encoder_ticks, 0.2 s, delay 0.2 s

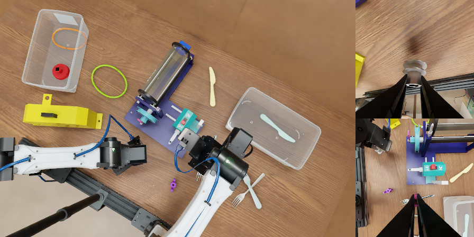R joints -6 97 92 -84 -26 -91, 316 -213 206, 4 43 -90, 99 -10 0, 5. L joints -56 102 73 -66 3 -31, 153 2 77, -14 8 -99, -43 -90 -2, 24. Camera 271 -180 959, 14 8 -99, 49 -87 0
1984,3149,3092,1095,1753,1010,5,1408,3211,2876,1298,2078,1690,24

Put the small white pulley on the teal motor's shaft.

1984,3149,3092,1095,1753,1010,0,1327,3165,2825,1438,1901,1547,21
